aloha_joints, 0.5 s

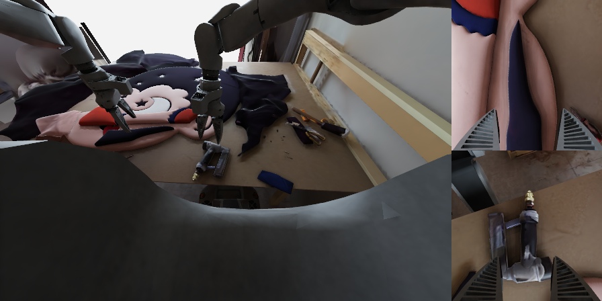R joints 24 -1 -125 -73 40 13 68, 163 99 123, -24 9 -97, 39 92 -1, 79. L joints -41 58 154 -74 -32 9 -66, 266 497 124, 0 0 -100, -98 -18 0, 96. Base. Head 0 54. Camera -227 27 557, 60 0 -80, 0 -100 0
[-0.718, 1.021, 2.682, -1.298, -0.564, 0.154, -1.145, 0.80, 0.410, -0.026, -2.185, -1.275, 0.704, 0.235, 1.180, 0.66, 0.000, 0.000, 0.000, -0.002, 0.939]

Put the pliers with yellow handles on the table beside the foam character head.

[-0.718, 1.021, 2.682, -1.298, -0.564, 0.154, -1.145, 0.81, 0.416, -0.095, -2.207, -1.263, 0.730, 0.225, 1.164, 0.66, 0.000, 0.000, 0.000, -0.001, 0.939]
